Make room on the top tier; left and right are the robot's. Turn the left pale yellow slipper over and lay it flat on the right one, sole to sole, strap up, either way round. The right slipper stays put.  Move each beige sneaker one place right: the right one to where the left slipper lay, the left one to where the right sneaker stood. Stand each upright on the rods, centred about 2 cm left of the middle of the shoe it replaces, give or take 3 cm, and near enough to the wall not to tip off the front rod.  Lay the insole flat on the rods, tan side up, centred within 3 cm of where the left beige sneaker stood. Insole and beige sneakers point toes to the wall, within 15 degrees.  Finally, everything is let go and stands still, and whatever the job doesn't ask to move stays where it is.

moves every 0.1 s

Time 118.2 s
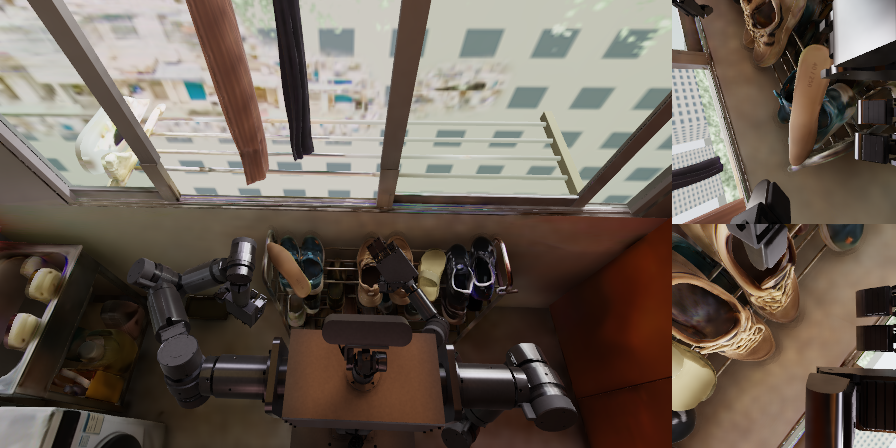C557 R541780395495586551510551415072e594790274 L431773369523521595518595474072e382733353

R501499500 L502498500
R500500500
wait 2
L505503500e505502502
L519514500497498500500e518507507
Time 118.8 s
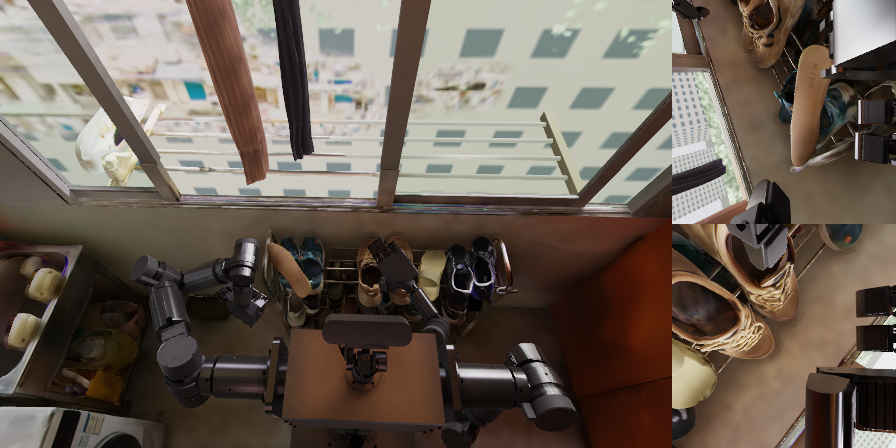C557 R542780395495586551510551415072e594790274 L433774369523522595517595474072e386733355

L534527499495496500500e533513511
L545537497494496502500e546518511
L551543494496496505500e556519510
L550544492500497507500e559518505
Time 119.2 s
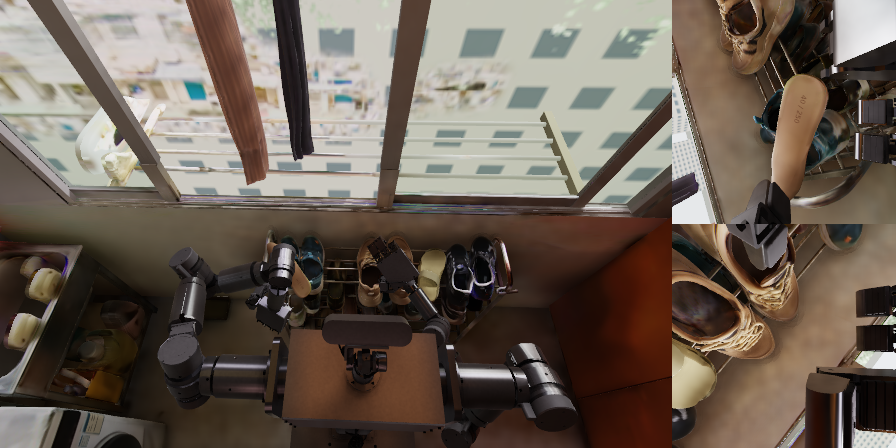C557 R542780395495586551510551415072e594790274 L449788368516528595515594469072e403739358

L547542492504499507500e558516500
L539534493506500507500e551511496
L531524495506501505500e541507495
L518513497505501503500e524504496
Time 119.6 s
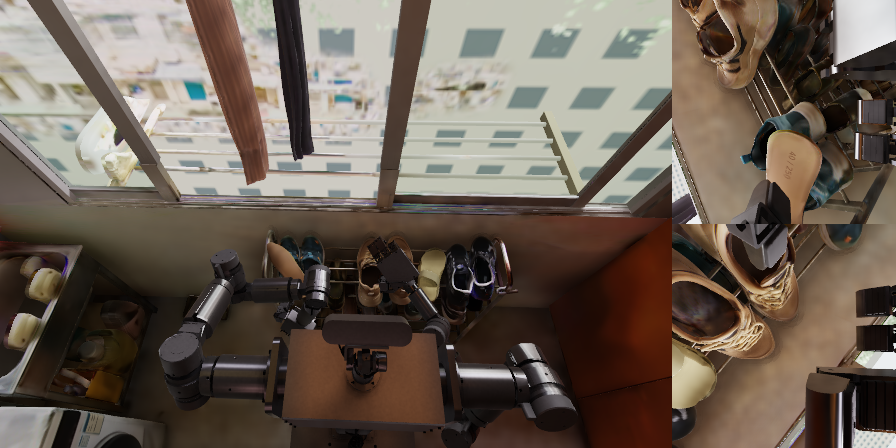C557 R542780395495586551510551415072e594790274 L467803364512522597506597477072e425744357

L507505499e510501498
hold
hold
hold
hold
